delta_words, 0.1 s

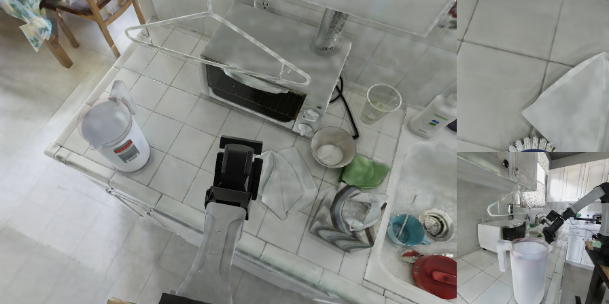R 15 736 234, 10 80 59, 98 1 -18, 55. Camera 800, -1 91 41, 100 1 0

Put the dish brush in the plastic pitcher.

R right 1 up 3 away 2 tipaway 1 cw 1 close 40
